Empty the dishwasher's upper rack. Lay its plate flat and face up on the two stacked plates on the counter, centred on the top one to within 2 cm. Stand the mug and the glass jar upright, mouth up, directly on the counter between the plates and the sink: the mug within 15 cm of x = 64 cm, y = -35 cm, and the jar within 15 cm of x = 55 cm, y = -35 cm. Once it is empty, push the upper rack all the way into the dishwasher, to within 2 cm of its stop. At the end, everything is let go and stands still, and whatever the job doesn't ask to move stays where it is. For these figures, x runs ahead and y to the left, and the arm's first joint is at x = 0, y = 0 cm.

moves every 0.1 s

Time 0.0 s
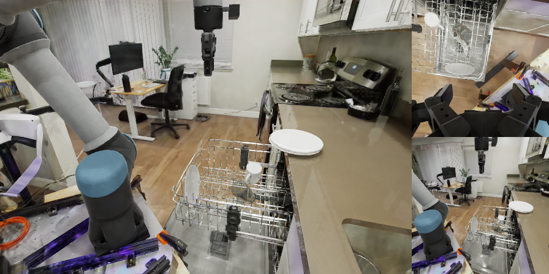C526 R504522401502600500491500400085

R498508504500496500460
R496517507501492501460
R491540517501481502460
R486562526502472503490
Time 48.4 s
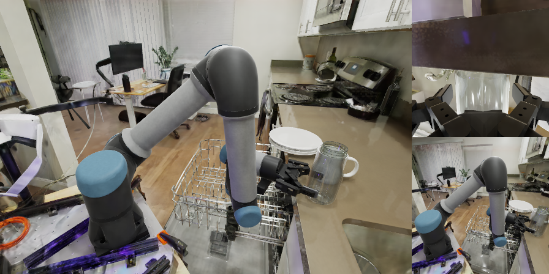C526 R580588357582500442558500582085

R450487537503497502500
R439489547507492505500
R430491555511488508500
R423496563515484511500
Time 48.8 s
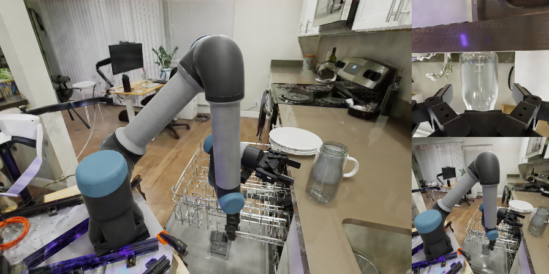C526 R567586368585506447553498585085

R418500568517482514500
R417509572518481516500
R418517575517482517500
R420527577516483518500
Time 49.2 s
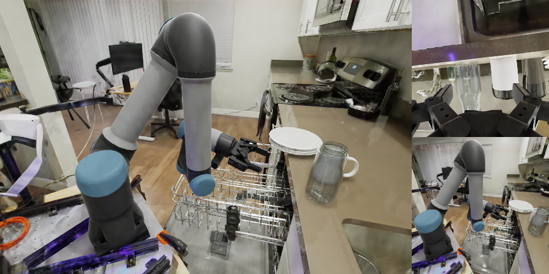C526 R547587385590524463540491591085

R422534578515485519500
R423538579514486519500
R424540579512488519500
R424541579510489519500
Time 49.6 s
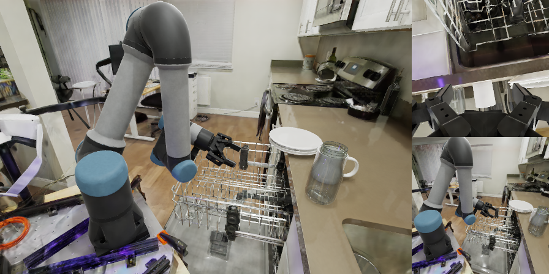C526 R529596405588541478531485594085

R424541579508491519500
R424541578507492519500
R423541578505493519500
R424541578503495518500
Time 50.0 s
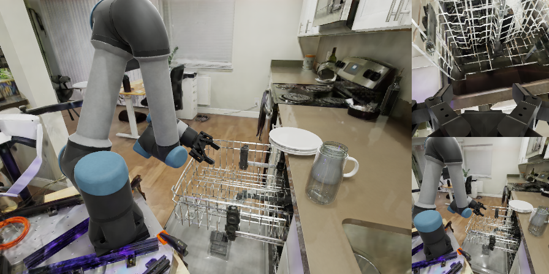C526 R511607424581557487526484595085

R424540579502496518500
R424540579500497517500
R424539579498498516500
R426544576497498514500
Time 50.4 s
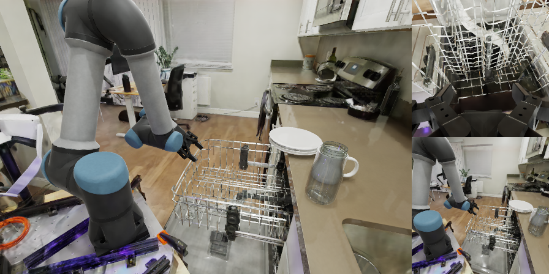C526 R493617443573568490525487596085

R428548574495499513500
R434559566494500512500
R439568559493500511500
R451574546493500508500
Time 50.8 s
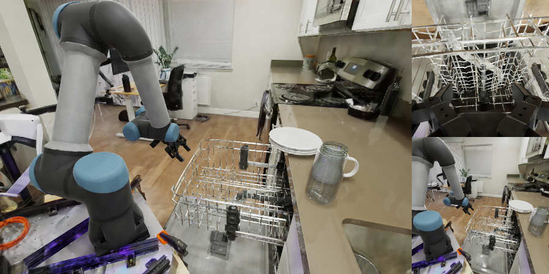C526 R477630459566574487526494596085

R462577535494500506500
R475566523496500504500
R485555514497501503500
R492537508
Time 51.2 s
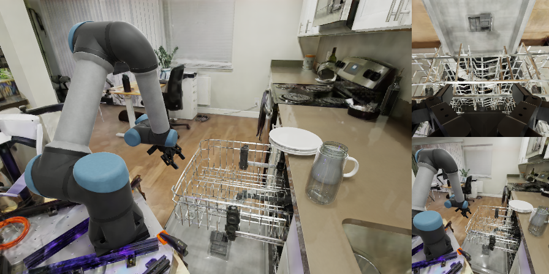C526 R469646465563576484526500597085

R496522504
R498512503
R499506502
R500503502
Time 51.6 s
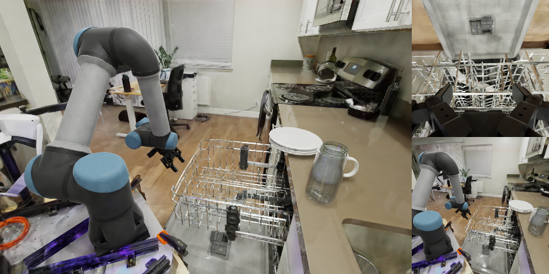C526 R469650465562576482527501596085

R500502502
R500501502
hold
hold
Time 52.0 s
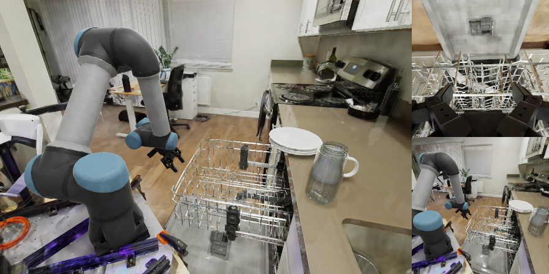C526 R469651466562577483527500596085

hold
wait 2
R504499499500499499460
R507499498500499499460
R514499496500499499460
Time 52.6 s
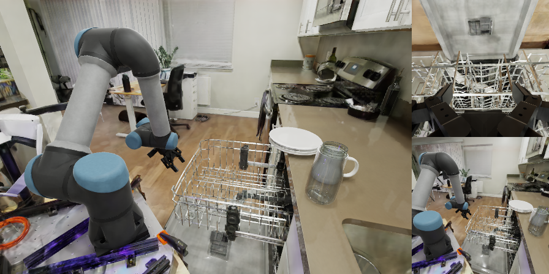C526 R469650466562577483526500597079

R520499493
R523499492500500500461
R524500491500500500475
R523500491500500500489
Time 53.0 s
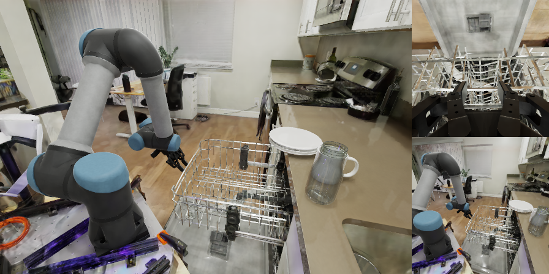C526 R474650465562577484526499597041

R522500491499500500489
R524501490
R526501490
R535501487
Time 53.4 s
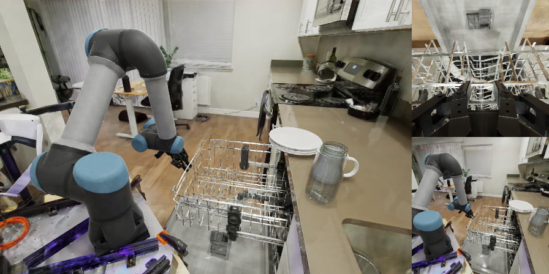C526 R480650464562576484526499597034

R544501485
R557501481
R567501479
R575501477
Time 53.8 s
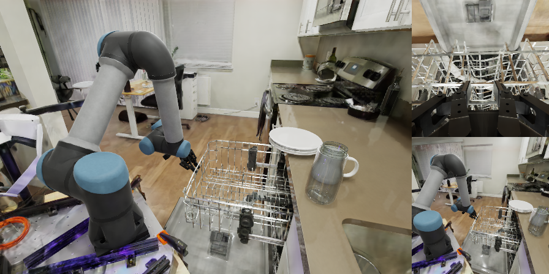C526 R492650460562576484526500597034

R580500475
R582500474
R584500474
R584500474
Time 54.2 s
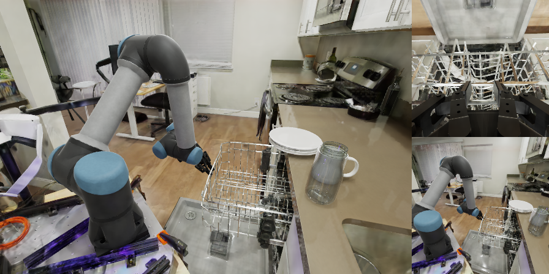C526 R511650455562577484526500597034

R584500475
R584500475
R585500474
R585500474
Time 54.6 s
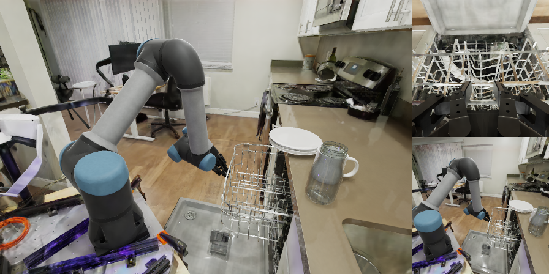C526 R531650450562577484526500597034

R586500474
R586500474
R586500474
R584500475
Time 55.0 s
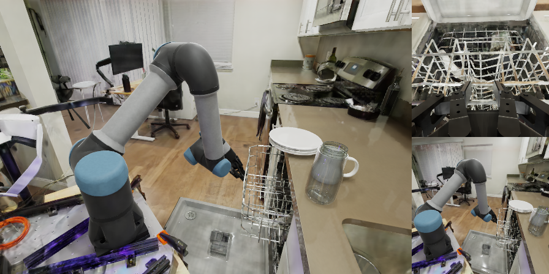C526 R551650444562577483526500597034

R582500475
R574500477
R568500479
R557500482
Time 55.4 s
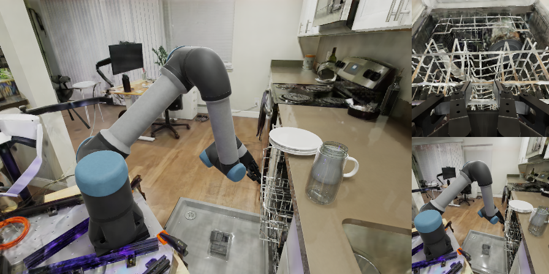C526 R569650440562576484526500597034

R548500485
R539500487
R532500489
R524500491
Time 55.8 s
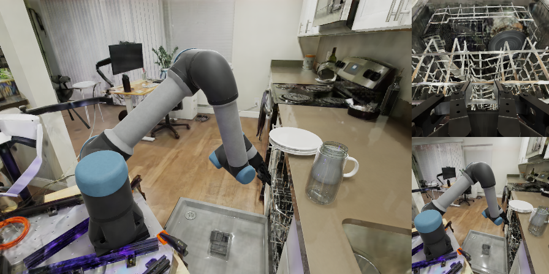C526 R579650437562576484525500597034

R518500493
R512500495
R507500496
R505500497
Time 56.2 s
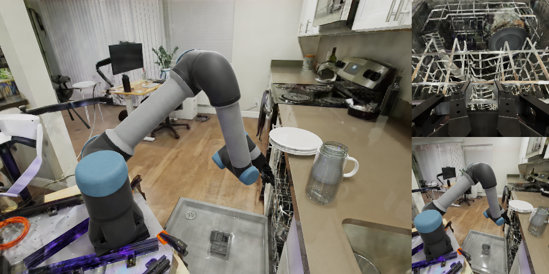C526 R582650436562576484525500597034

R503500497
R502501497
R502500497
R502500497
R502500497
R502500497
R502500497
R502500497
R502500497
R501500497
R501500497
R493499500
R485498502
R468496507
R453493511
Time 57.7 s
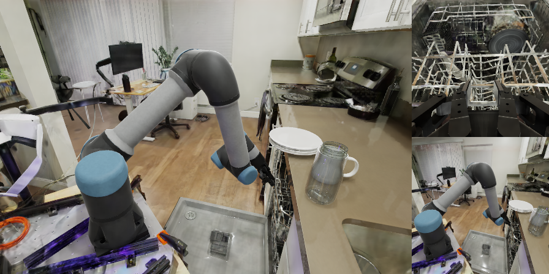C526 R579650437562577483526500597034

R450491512
R452491512
R465493508
R477495505
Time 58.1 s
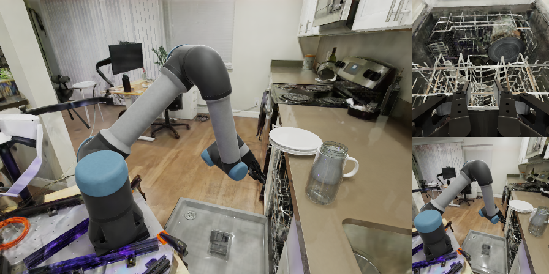C526 R568648440562577483526500597034

R487496502
R493497501
R497497500
R498498500
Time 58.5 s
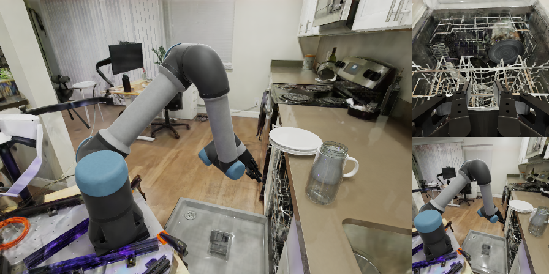C526 R566648440562577483526500597034

hold
hold
hold
hold
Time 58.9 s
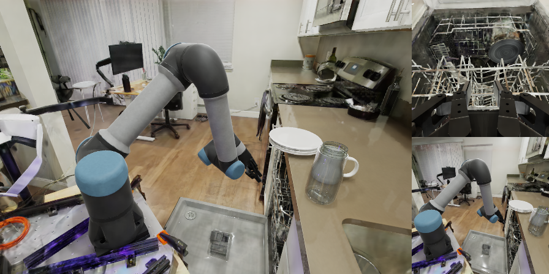C526 R565647440562576483526500597034

hold
hold
hold
hold
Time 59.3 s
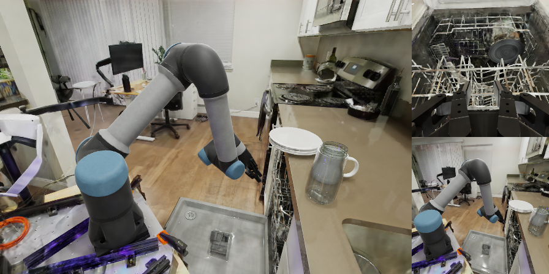C526 R565647440562576483526500597034

hold
hold
hold
hold
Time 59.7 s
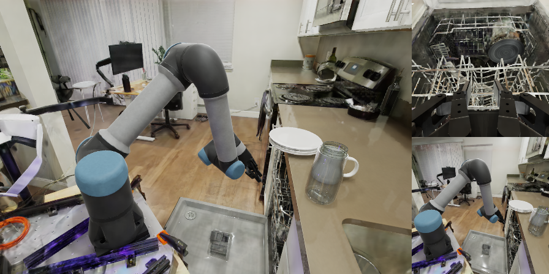C526 R566647440562576483526500597034

done
